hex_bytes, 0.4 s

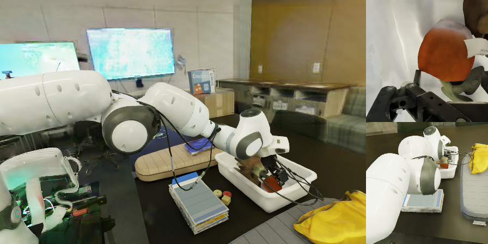R 354 479 658, 38 91 16, -33 -2 94, 82. Camera 546, -2 29 96, 100 7 0

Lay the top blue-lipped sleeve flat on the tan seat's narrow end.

8068713F38048D57D07A1
